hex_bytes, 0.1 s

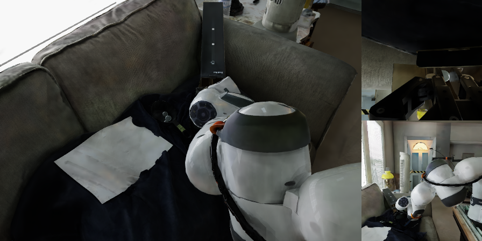R 132 696 772, 22 52 82, -96 0 26, 17. Camera 818, 0 74 67, 100 0 0

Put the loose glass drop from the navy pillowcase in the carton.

7EA809820800800800FF1
